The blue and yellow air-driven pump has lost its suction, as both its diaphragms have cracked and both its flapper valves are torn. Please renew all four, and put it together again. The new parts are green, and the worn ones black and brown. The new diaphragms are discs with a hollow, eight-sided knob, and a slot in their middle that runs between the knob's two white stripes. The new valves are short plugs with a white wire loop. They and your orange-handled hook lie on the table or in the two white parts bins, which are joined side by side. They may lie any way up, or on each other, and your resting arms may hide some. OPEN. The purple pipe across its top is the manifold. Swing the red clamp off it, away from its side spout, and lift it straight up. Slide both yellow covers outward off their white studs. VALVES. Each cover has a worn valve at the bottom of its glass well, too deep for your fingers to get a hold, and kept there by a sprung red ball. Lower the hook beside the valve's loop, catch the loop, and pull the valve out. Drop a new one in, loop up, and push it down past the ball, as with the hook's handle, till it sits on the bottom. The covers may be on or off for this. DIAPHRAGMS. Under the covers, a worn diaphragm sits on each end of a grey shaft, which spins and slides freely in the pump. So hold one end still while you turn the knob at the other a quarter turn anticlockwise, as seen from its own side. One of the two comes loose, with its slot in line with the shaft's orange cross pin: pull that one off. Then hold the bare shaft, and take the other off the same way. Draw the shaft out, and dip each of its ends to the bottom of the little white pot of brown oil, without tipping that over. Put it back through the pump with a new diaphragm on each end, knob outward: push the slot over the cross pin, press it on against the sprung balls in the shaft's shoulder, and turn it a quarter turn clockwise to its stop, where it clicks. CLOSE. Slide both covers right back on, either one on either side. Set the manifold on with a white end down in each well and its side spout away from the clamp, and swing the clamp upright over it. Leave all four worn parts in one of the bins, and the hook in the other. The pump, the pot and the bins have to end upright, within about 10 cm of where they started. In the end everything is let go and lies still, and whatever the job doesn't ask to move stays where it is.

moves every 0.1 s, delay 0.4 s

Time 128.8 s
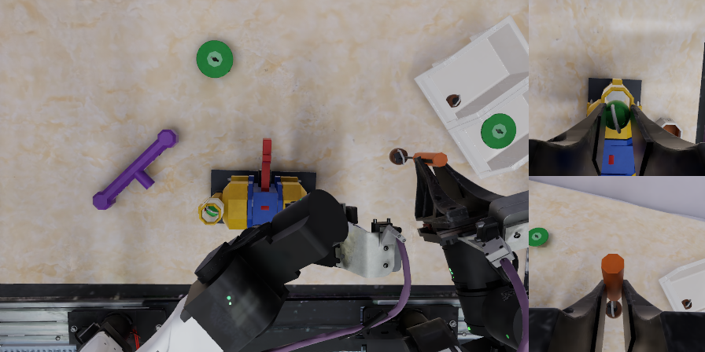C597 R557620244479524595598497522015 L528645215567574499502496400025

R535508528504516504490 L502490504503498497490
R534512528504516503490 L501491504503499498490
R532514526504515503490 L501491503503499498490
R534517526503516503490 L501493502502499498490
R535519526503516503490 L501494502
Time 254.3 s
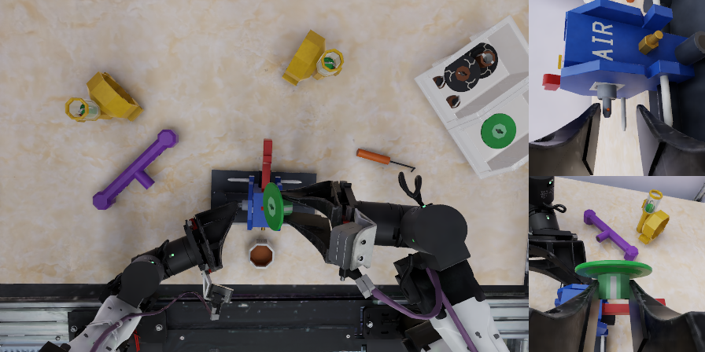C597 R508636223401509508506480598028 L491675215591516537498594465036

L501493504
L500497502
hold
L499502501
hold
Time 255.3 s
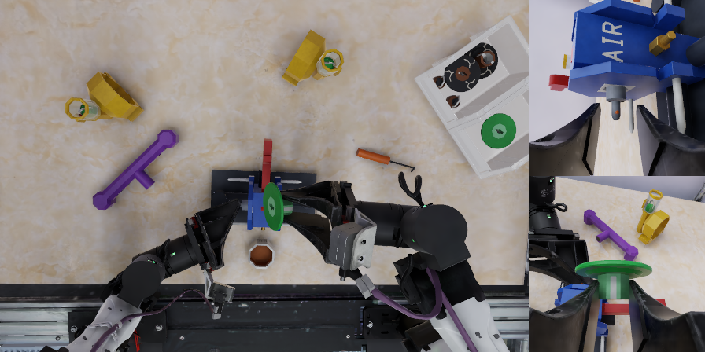C597 R508636223401509508506480598028 L492673216591515538498594467036

L500499500501500500476
L499500501501500500493
L500500501501500500493
L500499500501500500493
hold
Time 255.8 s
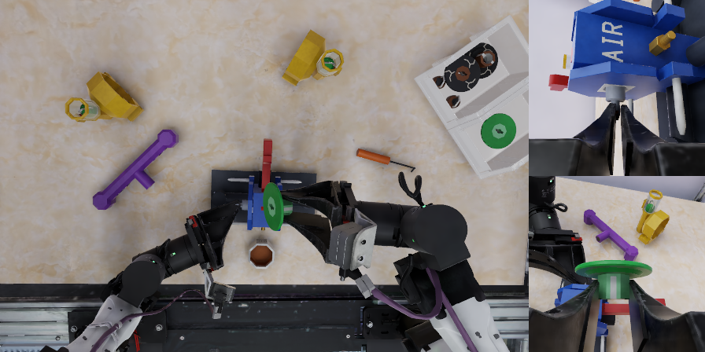C597 R508636223401509508506480598028 L492673216591515538498594467007

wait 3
L498500500497500500493
L495499500494500500493
L492499500490500500493
L490500499487501500493
L488501499484501500493
L488501500483501500493
L486501500481501500493
L485501500480501500493
L482501499480501500493
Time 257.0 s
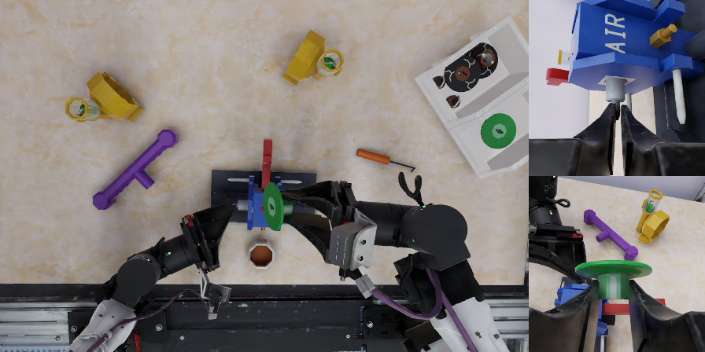C597 R508636223401509508506480598028 L489673216591518537498591460007

L481501499479501500493
L479501499480501500493
L478501499480501500493
L475501499482500500493
L472501499484500500493
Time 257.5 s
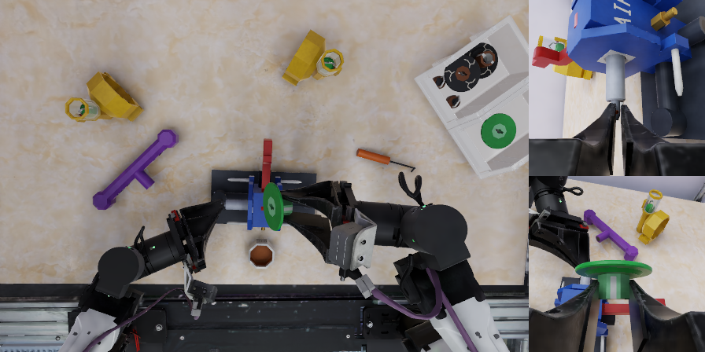C597 R508636223401509508506480598028 L483672216591526532497582442007

L467500498489501501493
L464499495491502501493
L468488488493504508493
L476479476491507514493
L484469468491508519493
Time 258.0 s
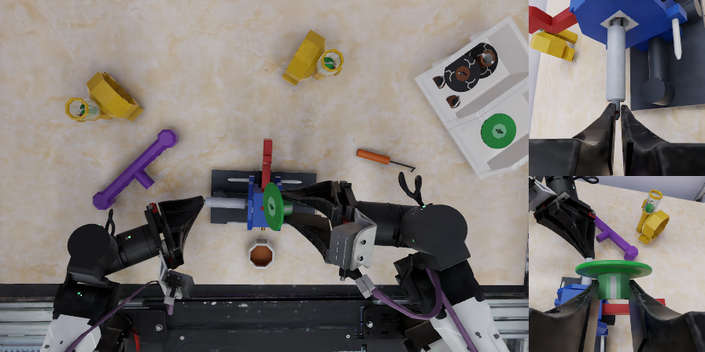C597 R508636223401509508506480598028 L473672219590532530499570428008

L484469464489506524493
L482477461486503527493
L481483460484502529493
L486488459485502530493
L488489460487503530493
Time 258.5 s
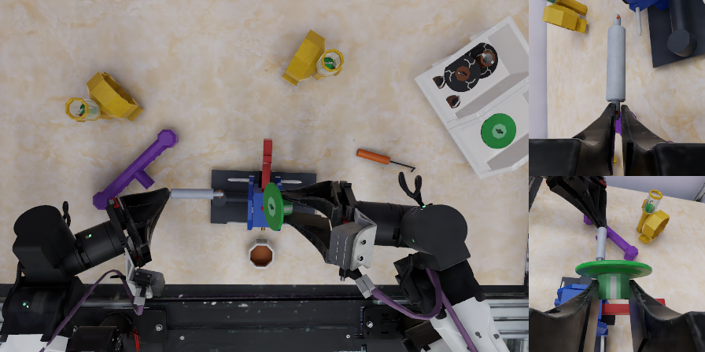C597 R508636223401509508506480598028 L461659222583545533487572432008

L494493461490504530493
L497495463493504530493
L504501464496505530493
L508504466498504530493
L513509469501504529493
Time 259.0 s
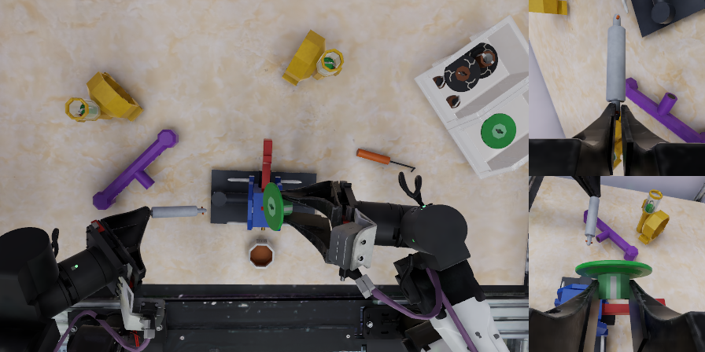C597 R508636223401509508506480598028 L458647216563572528462561430008

L516511473503504528493
L519515477505504527493
L521516480506504526493
L510511488505501519493
L511508490507501518493
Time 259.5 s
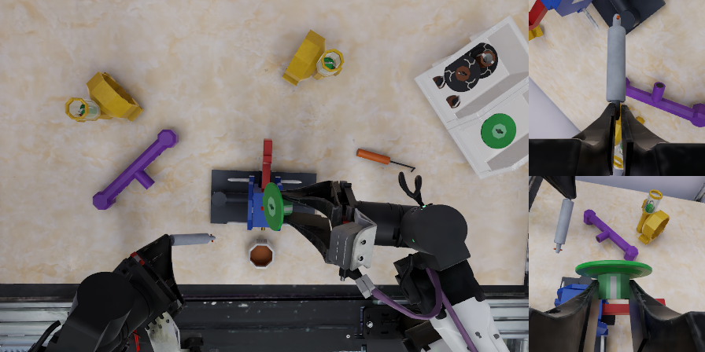C597 R508636223401509508506480598028 L468646205541588523433546442008

L514506489508503518493
L512504490507502516493
L516507486506505518493
L514508487507505520493
L509504490506504517493
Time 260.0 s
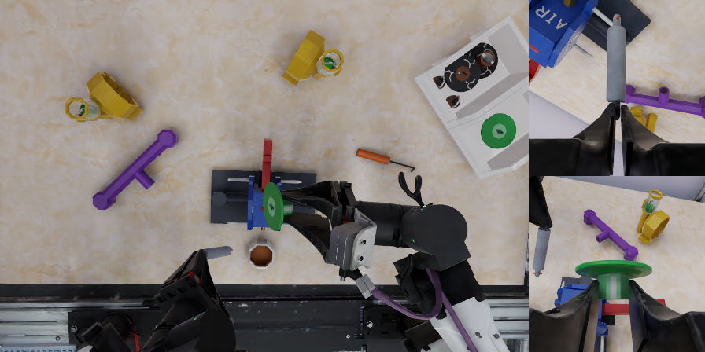C597 R508636223401509508506480598028 L480651199522594528418533454008

L512506487506505518493
L507505490506504517493
L508503491507505517493
L502503491505504514493
L498501493505503513493
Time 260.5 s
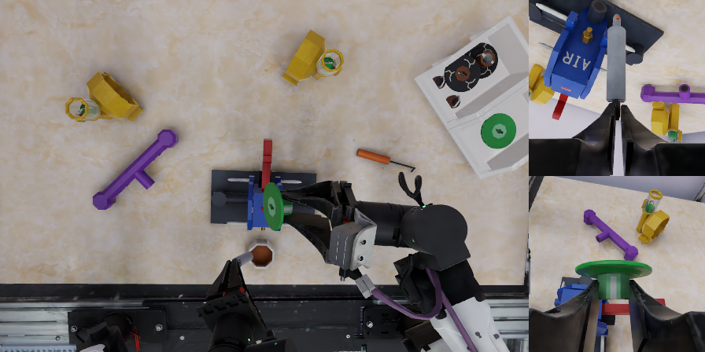C597 R508636223401509508506480598028 L492655193510594532408521467008

L495499495505502513493
L497498495505502513493
L496500494504502512493
L493500495503502512493
L491499496503501511493
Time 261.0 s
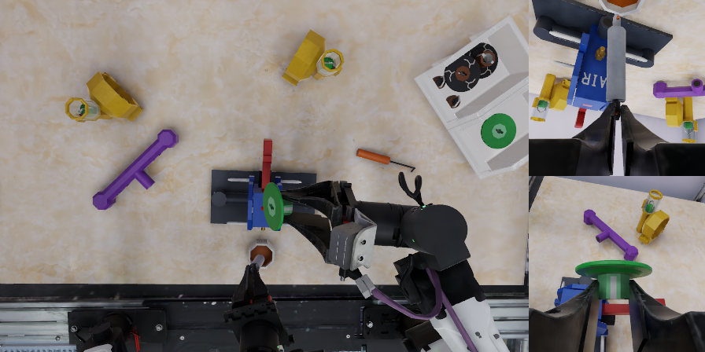C597 R508636223401509508506480598028 L499657191502593537404513474008

L492498496503501511493
L492499496504502512493
L491499496503501511493
L488498498503501510493
L485496499502500508493
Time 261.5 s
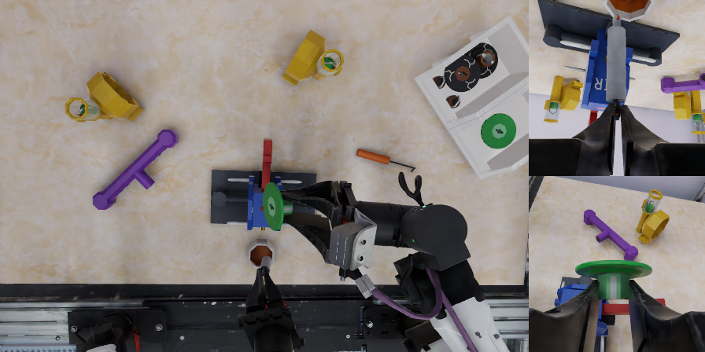C597 R508636223401509508506480598028 L504658189498592540403508478008

L484495500502499508493
L484495500502499507493
L484495500502499507493
L486496499501500507493
L489497499501500506493
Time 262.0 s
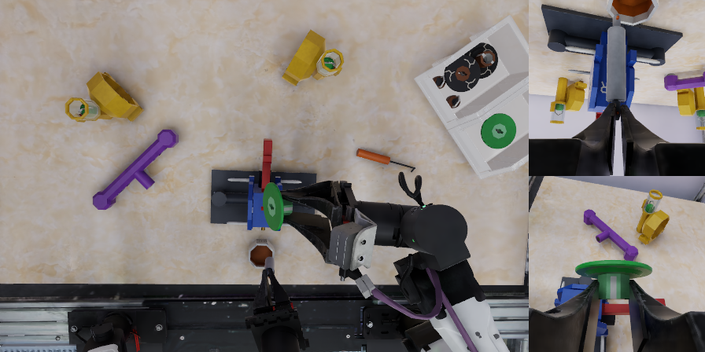C597 R508636223401509508506480598028 L505659188496591541402505480008

L492498499500500504493
L495499499
L498500500
hold
hold
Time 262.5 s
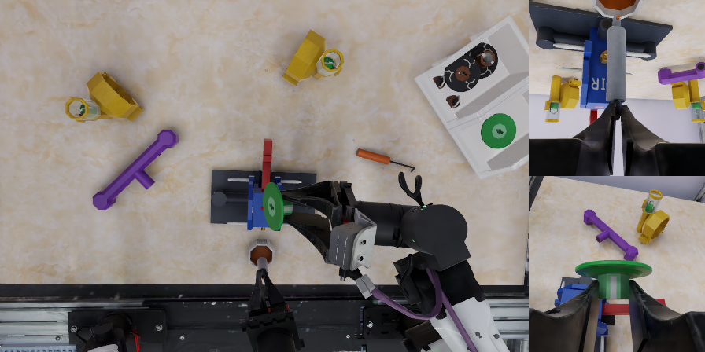C597 R508636223401509508506480598028 L502658188490590543402499479008

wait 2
L504509500
L507516499
L507517499
L505522499
L502525499
L501525499
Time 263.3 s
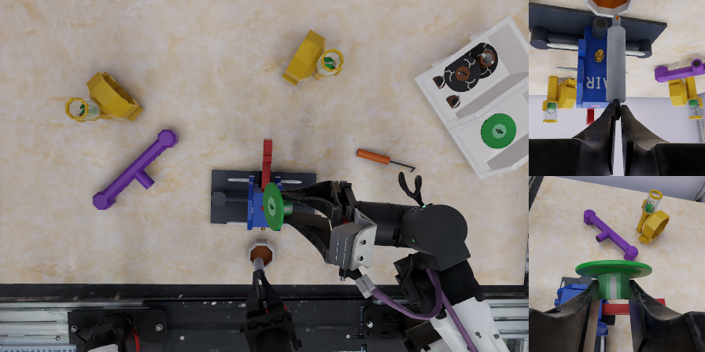C597 R508636223401509508506480598028 L502658188490590543402499479008

L501521499
L502518499
L501517499
L500518499
L499520499
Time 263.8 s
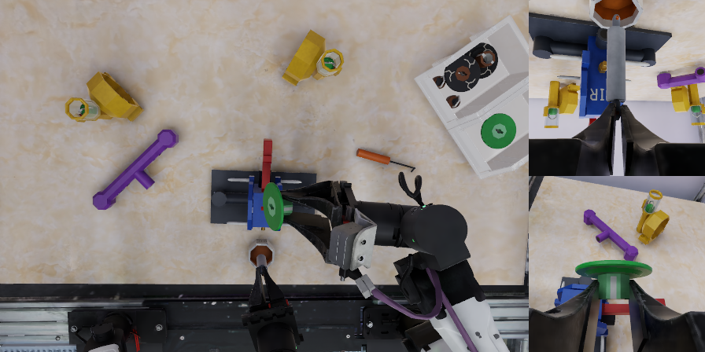C597 R508636223401509508506480598028 L503663188490590543402499479008

L499520499
L500518499
L500515499
L500512499
L499510499
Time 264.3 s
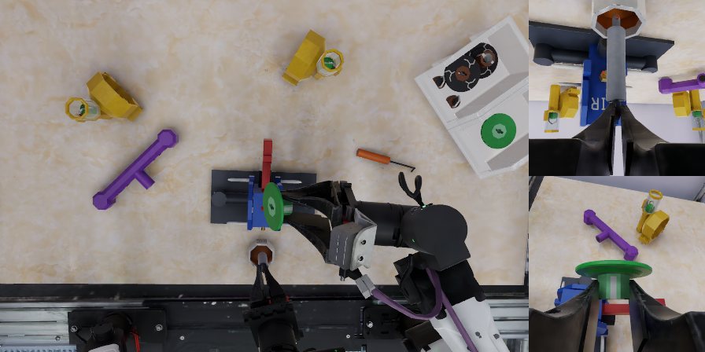C597 R508636223401509508506480598028 L503666188490590543402499479008

L498510499
L498510499
L498509499
L499506499
L500504499
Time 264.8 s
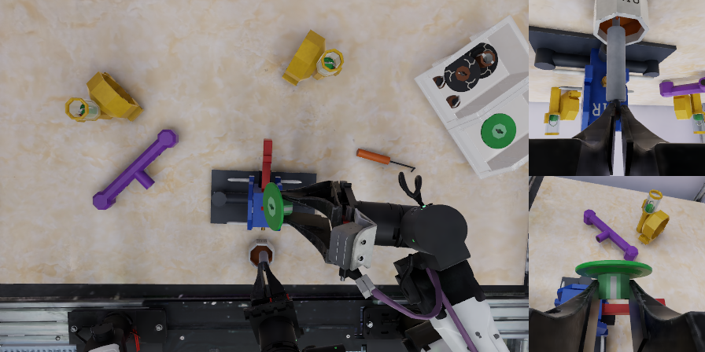C597 R508636223401509508506480598028 L503667188491590543402500479008

L500504499
L500504499
L500504499
L500504498
L500503498
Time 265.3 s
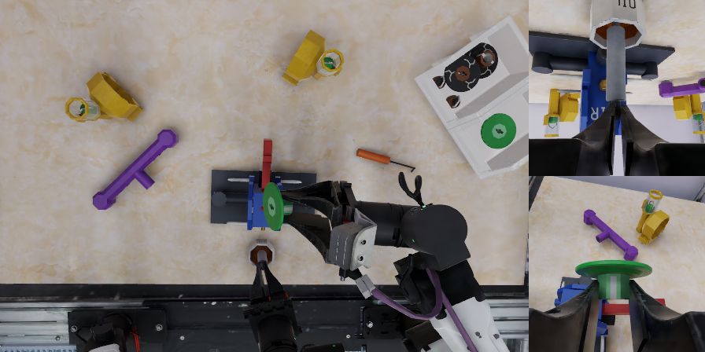C597 R508636223401509508506480598028 L503669188490589544402499479008

L500503498
L500503498
L499503498
L500503498
L500503499
L500503498
R506501500504502495490 L500491498
R513503500508503490490 L500480498
R519503499512504486490 L500469499
R523503500514505483490 L500458499498499498493
R526507500514505481490 L494452506497496493493
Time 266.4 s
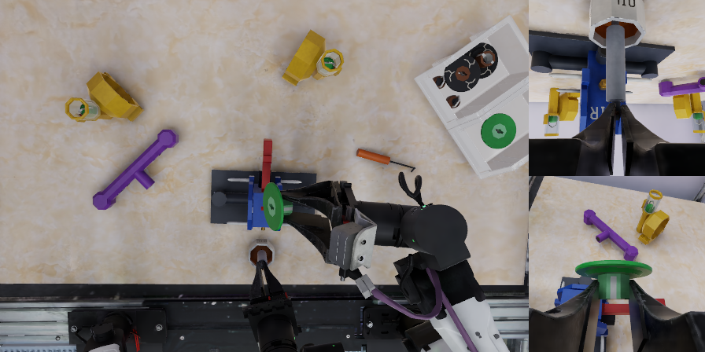C597 R508636223401509508506480598028 L503669188489589544402499479008

R527513501513506480490 L487450512495492488493
R528517501512506479490 L480452516493489484493
R529517500512506479490 L478449519492487479493
R522513500509505484490 L481450517492487477493
R516509501505503489490 L483454514491488477493
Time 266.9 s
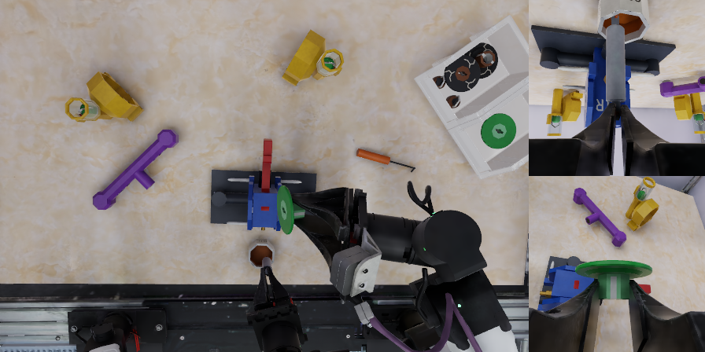C597 R514634222404523514505462592028 L504664187491592538403500477008

R509506501502502493490 L485459513490488477493
R506504502500501496490 L486460513490488477493
R504502502500501497490 L488460514491488475493
R503501502 L490459513491489475493
R503501502 L493460513492489474493
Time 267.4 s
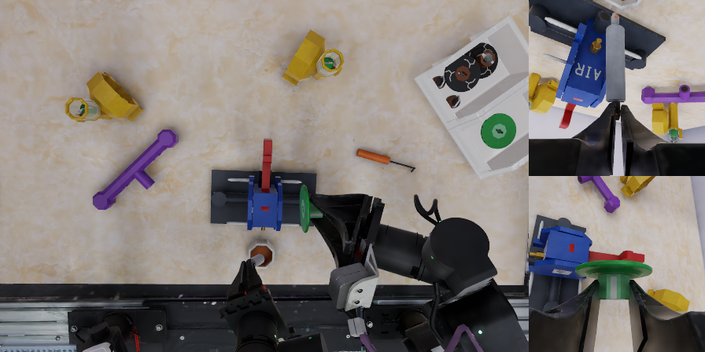C597 R520638221409536521501452587028 L495653195506597525411517458008

R502502502 L496461513492489473493
R501502501 L500462514492489472493
R500502501 L502463514493489471493
L505464514493488471493
L507465514493488471493
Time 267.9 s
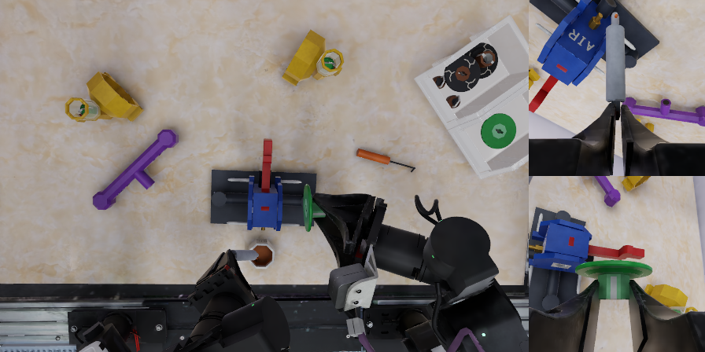C597 R521638222410538522501451587028 L488648201524596513426526439008

L508468513493488471493
L509471514493488472493
L510474513493489472493
L512475514493489472493
L513475514493488471493
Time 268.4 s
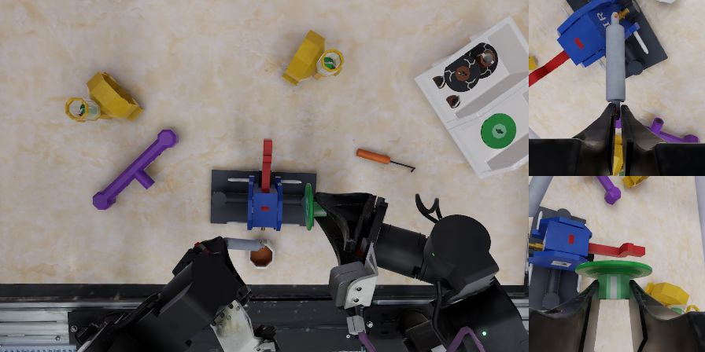C597 R521639222410539522501452587028 L486644208546589507447533422008

L514474515493488471493
L514472515495488472493
L514470514496490474493
L513468513498492476493
L511467508501495481493
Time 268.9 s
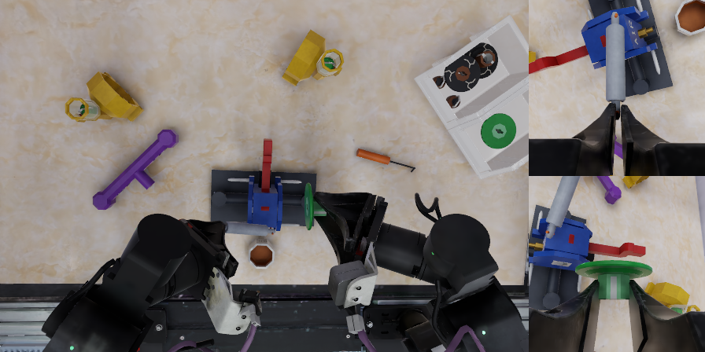C597 R521639222410539522501452588028 L487645213565576504471530409008

L510468508502496483493
L509469507502495484493
L507471509501494483493
L506471510501494483493
L506470508503496486493
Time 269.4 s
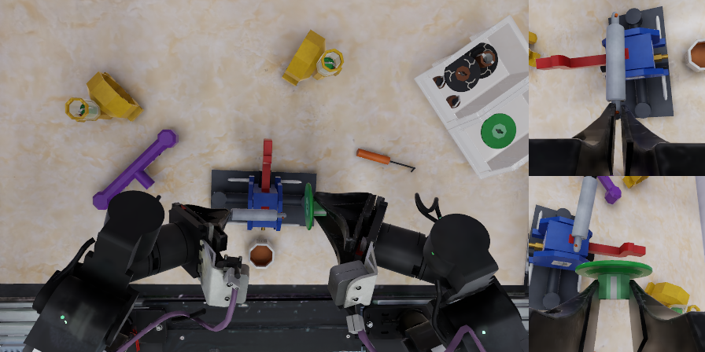C597 R521639222410539522501452588028 L489645218577563507488525404008

L506468505506499489493
L505468503507500491493
L504471501507501493493
L503472500507501494493
L502473500507501494493
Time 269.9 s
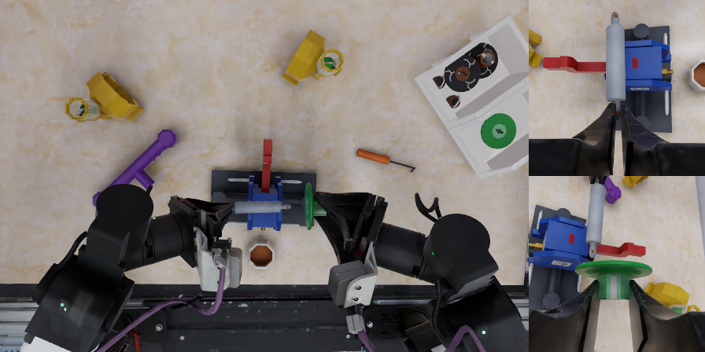C597 R521639222410539522501452588028 L490645220583555509498519402008

L502475500507501495493
L502480501505501496493
L501489503503500498493
L501495504
L500497504
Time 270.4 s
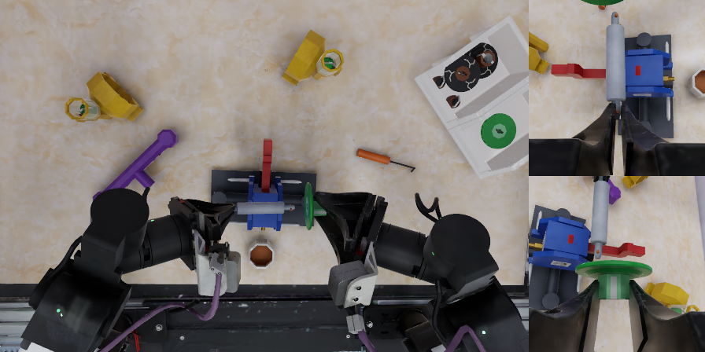C597 R521638222410539522501451587028 L491641220585551511499523403008

L500499503
L500501502
L500503501
L500504501
L500504501
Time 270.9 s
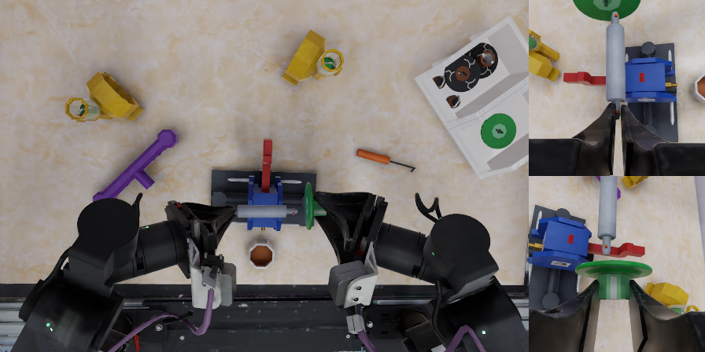C597 R521638222410539522501451587028 L491638220587549512499526403008

L500503501
L500503501
L499502501
hold
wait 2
R497501498500501500490
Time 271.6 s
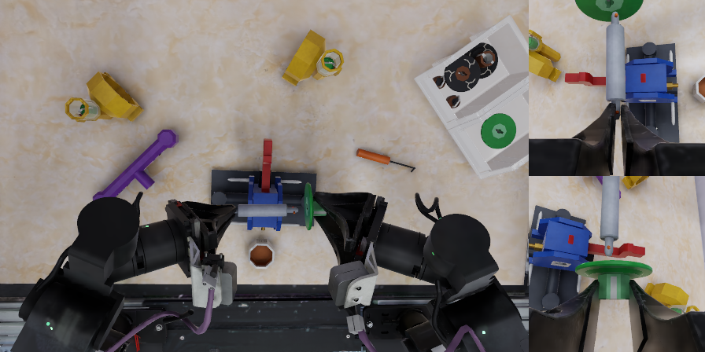C597 R521638222410538522501451587028 L492638220586549512499525403008

R494502497
R493502496501501500490
R493504496
R494506495
R495508495497503499490
R496509495496503499490
R496510496495503498490
R496511496495502498490
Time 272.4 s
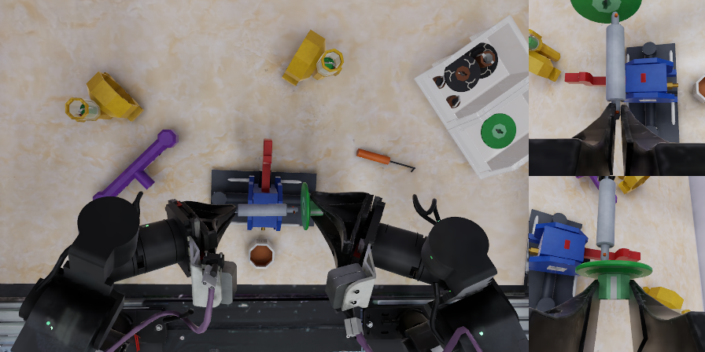C597 R519637222410536522501449586028 L491638220586549512499525403008

R496511496495502498490
R496510497495502498490
R497509497496502498490
R497508497496502498490
R497507497497502498490
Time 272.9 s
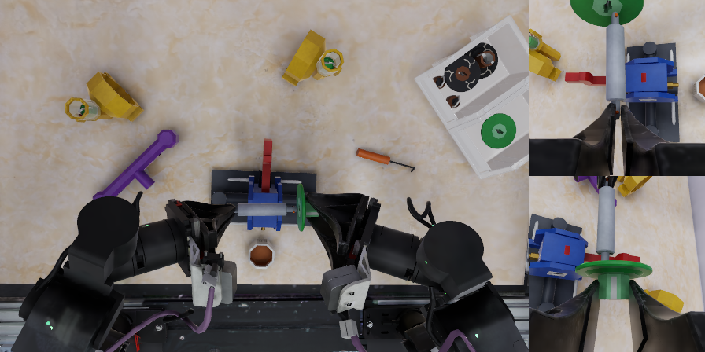C597 R518637222410536522501450587028 L491638221586549512499526403008

R498507497497502498490
R498507497497502499490
R498506497497501499490
R499506497 L502499499
R499505498 L502499500
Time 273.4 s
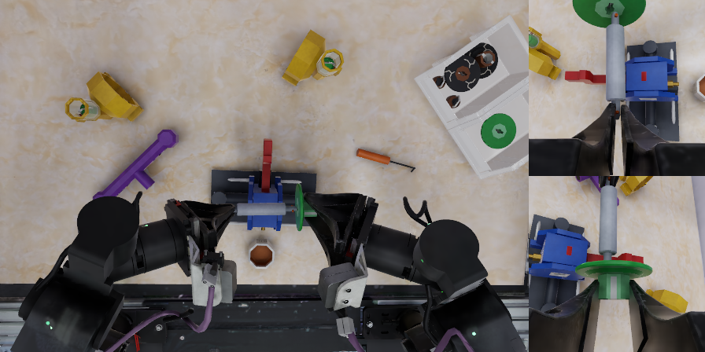C597 R517638222410537523502451587028 L491638221586550512499525403008

R499505498 L502498500
R499504498 L502498500
R499504497 L502498500
R499503498 L502498500
R499502498 L501498501
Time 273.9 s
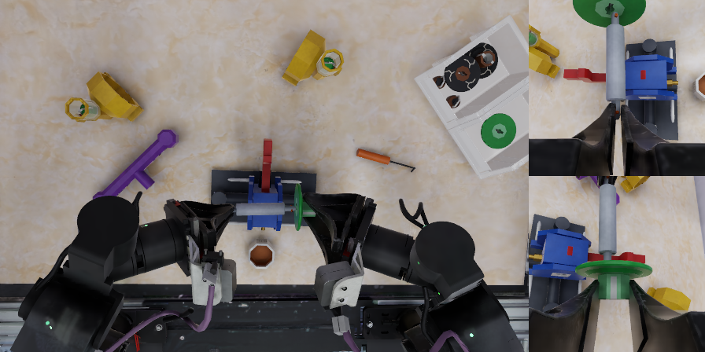C597 R517638222411538524503453588028 L491639221586550512500525403008

L501498501
L501498501
L501498500
L501498500
hold
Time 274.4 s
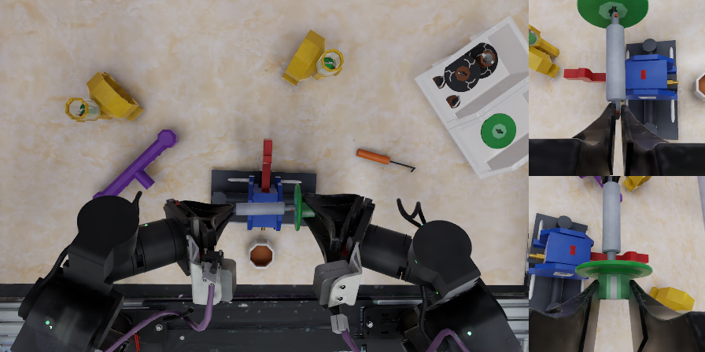C597 R517639221411539523503454589028 L491639221586550513500525403008

hold
R500499500
R499499501498500501490
R498499500502500501490
R498499500506500501490
R498499500510500500490
R498499499513501500490
R498497500507501499490
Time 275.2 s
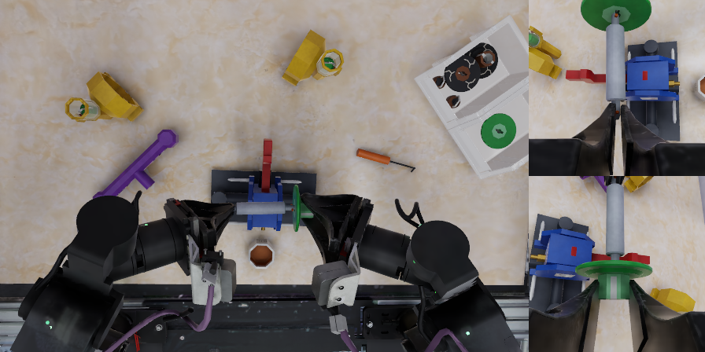C597 R516639221411539522502454589028 L491638221586549513500526403008

R498498500500501499490
R499498500497501499490
R499498501497501499490
R500498501
R500498501
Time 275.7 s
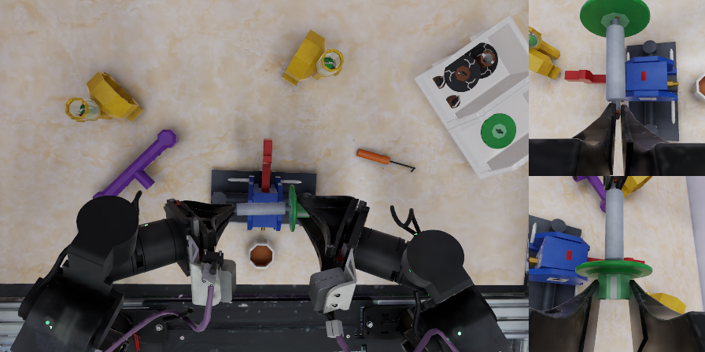C597 R515640221410535525502447585028 L491638221586549512499525403007

R500498501
R500498501
R500498501
R501498500
R501498501
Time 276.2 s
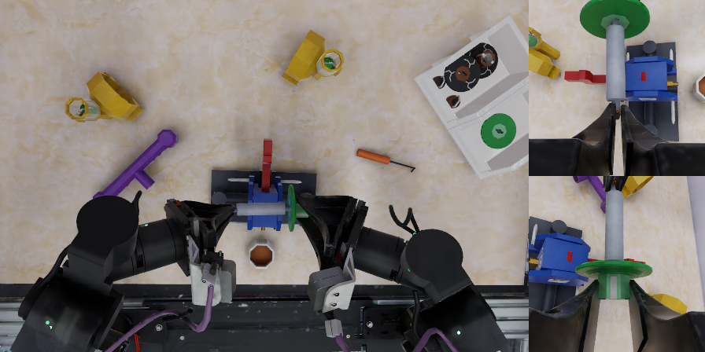C597 R515640221410536524502448585028 L491638221586549512499525403008

R501498501
hold
hold
hold
R498499500
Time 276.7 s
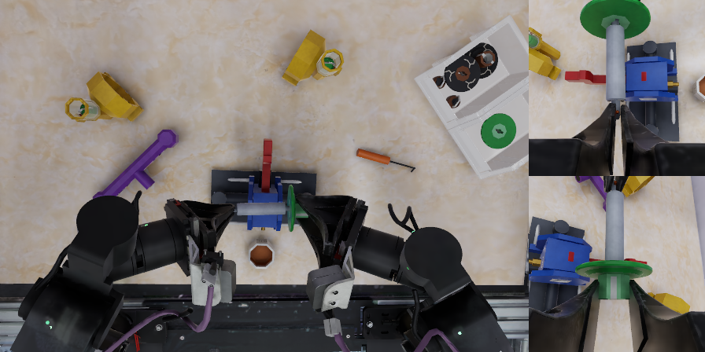C597 R515639221410537524502450586028 L491638221586549512499525403008

R496499500
R493499500500500500490
R492499500
R493499500
R495499501
R496499500
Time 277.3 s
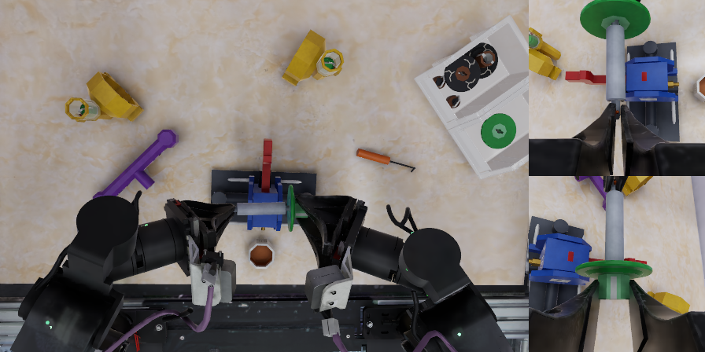C597 R514639221411538525503450586028 L491638221586549512499525403007

R496499500
R496499500492499501490 L500501500508500500493
R497499500483498501490 L500501499517500500493
R497499500476498502490 L500502499524500500493
R499499497472498502490 L502502499528501500493
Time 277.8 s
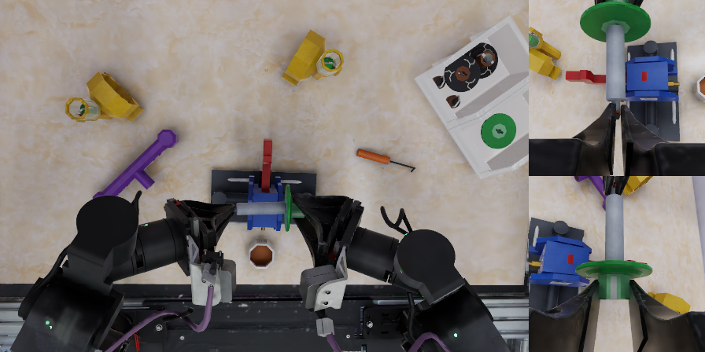C597 R513639221411538525503450587028 L491638221586549513500525403008

R501500496470499503490 L505502500530502500493
R503500497468500502490 L507502502532503500492
R503500497468501503490 L507502502532503501493
R503498498468501503490 L507501503532503501492
R503497497468501503490 L506500503533503501492
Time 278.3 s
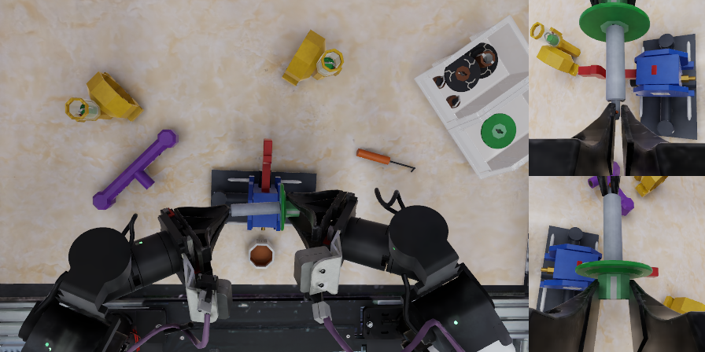C597 R511639222411543514501471596028 L489638220585545526502547412008

R503496498467501503490 L506500503533502501493
R503497498467501503490 L506500502533502501493
R503498497468501503490 L506500501532502501493
R503498496477500503490 L506500501524502501493
R503496496485500503490 L506498500516502501493
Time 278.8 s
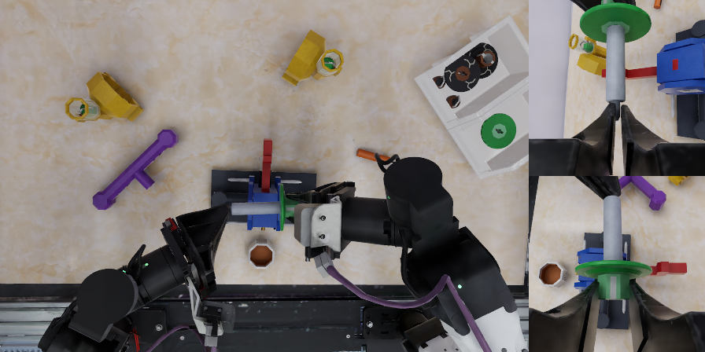C597 R511640222411545499502507600028 L489639220585534540501575434008

R503495496492500503490 L506497500510502501493
R503494497495500503490 L505497500507502500493
R502496498496500503490 L504499500505502500493
R502497498496500503490 L504500500504502500493
R501498498497499503490 L503500500503501500493
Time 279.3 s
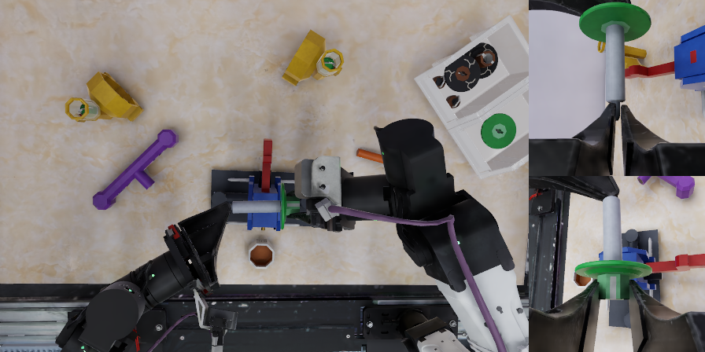C597 R512640222411544489504531595028 L490640221585524546500588453008

R501499498498499502490 L503501500
L502502500
L501503500
L500503500
R498500499 L500502500
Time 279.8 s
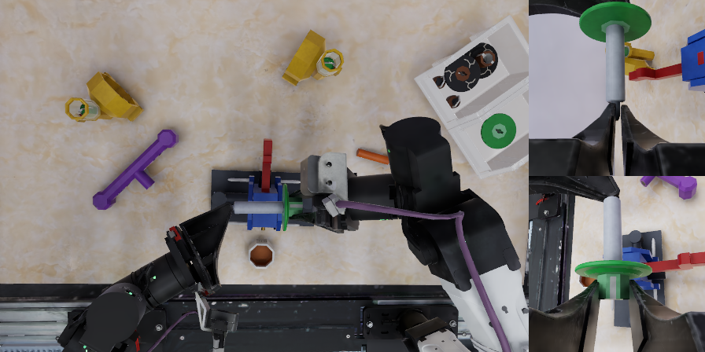C597 R512639222410542488504535594028 L491639221586522546499591458008

R498499499
R498499499
R498499499
R498499499
R498499499
R499499499493499501490 L500501500507500500493
R499499499485499501490 L500502500514500500493
R499499499477499501490 L500502500521500500493
R500497498473500502490 L501500499525501500493
R501494496472500502490 L502496499520502500493
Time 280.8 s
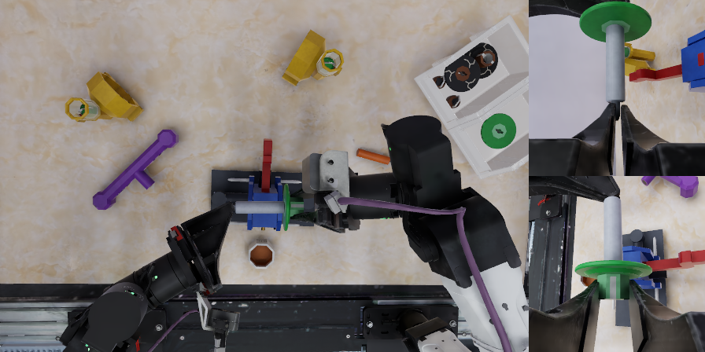C597 R513639222410542488504536593028 L491640221586522547499591458008

R502491495471501502490 L503493498513502500493
R502490495478501502490 L503492498508502500493
R502492494485501501490 L503494497504502500493
R502493493491501500490 L504496496503503500493
R503493493492501500490 L504496495503503500493
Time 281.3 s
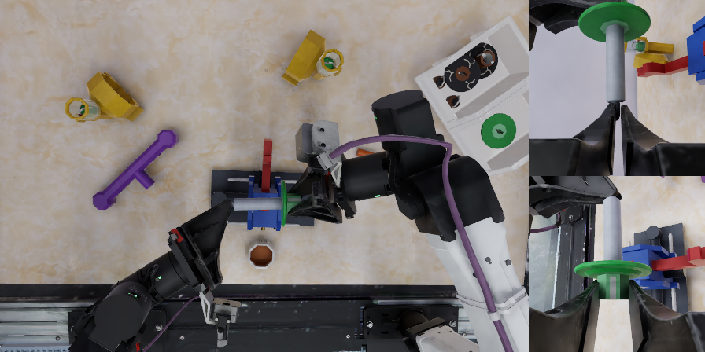C597 R512641223410536476503560580028 L490642222585512552499598478008

R502493493492501500490 L503496496503503500493
R502493493492501500490 L503496496503503500493
R501494494492501501490 L503496496503503500493
R501495494493501501490 L502497497503502500492
R500496495494501501490 L502498497
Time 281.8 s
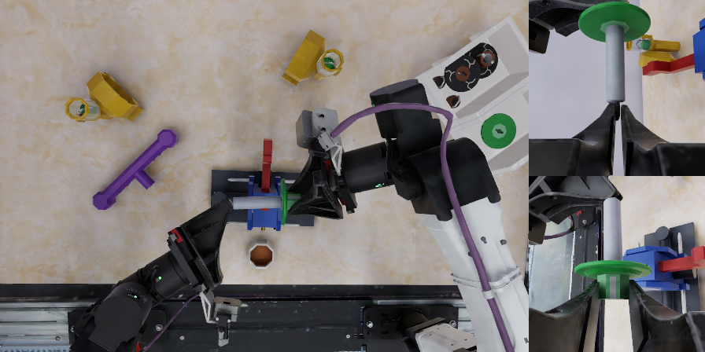C597 R512641224410534474502564577028 L490641222585511552500598479008

R500497496495501501490 L501499498
R499498496496500500490
R499498497
R499499497
R499499498
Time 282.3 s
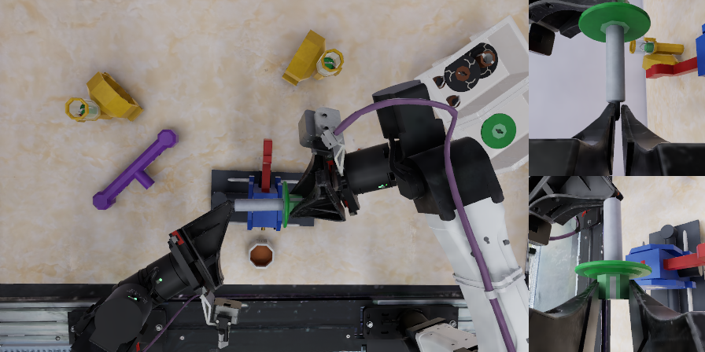C597 R512640223410533473503567574028 L491640221585510551500598482008

hold
hold
R501499499
R503499500501500501490
R505499500502500501490
